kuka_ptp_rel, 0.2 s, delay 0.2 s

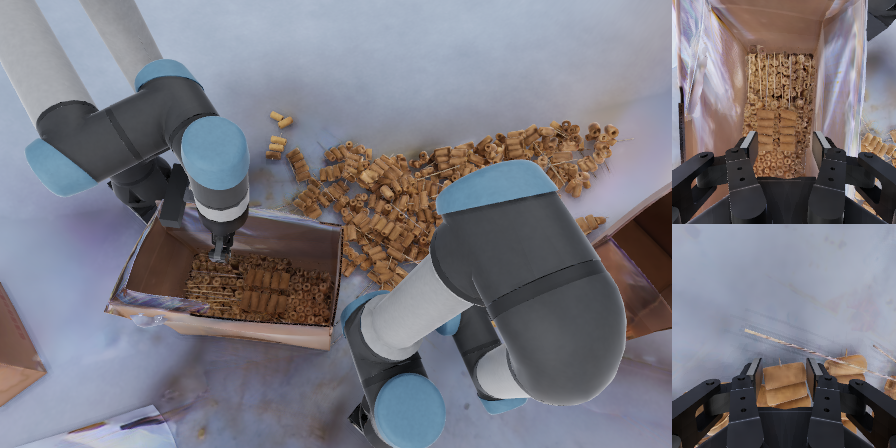R joints -209 -75 157 -162 -83 126, 267 -380 29, -11 19 -98, -39 89 22, 39. L joints -284 -99 105 -90 -98 -231, -1 6 390, -10 14 -98, 79 61 1, 49. Camera -98 -337 1107, 31 28 -91, 67 -74 0

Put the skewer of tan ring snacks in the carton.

R: PTP_REL {A1 0.01, A2 -0.16, A3 -2.05, A4 5.32, A5 -0.74, A6 0.61}
R: GRIP(38.7)
L: GRIP(49.3)
